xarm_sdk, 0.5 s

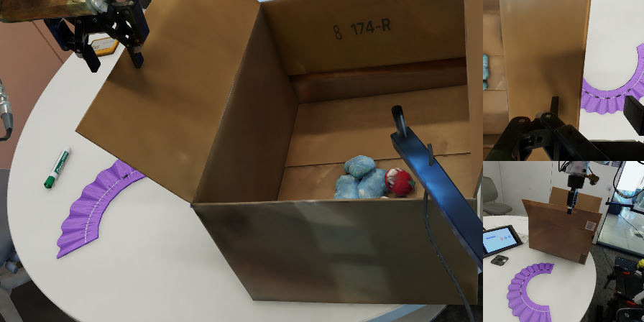R 572 43 399, -5 10 -99, -12 99 10, 69. Camera -4 -561 871, 56 48 -67, 31 -88 -36
arm.set_servo_cartesian([571.8, 43.2, 399.3, 174.2, -2.1, -173.0])
arm.set_gripper_position(671)

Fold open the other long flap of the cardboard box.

arm.set_servo_cartesian([560.0, 96.2, 341.4, 179.8, -0.6, -173.7])
arm.set_gripper_position(665)
